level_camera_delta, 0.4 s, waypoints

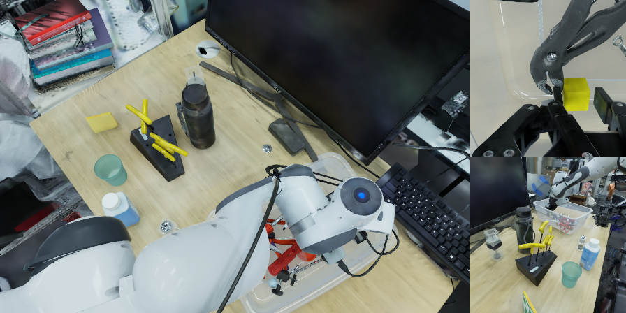R 299 826 216, 23 97 12, -47 0 88, 39. Camera 854, 0 89 45, 100 0 0

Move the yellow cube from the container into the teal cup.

R499499497500501500461
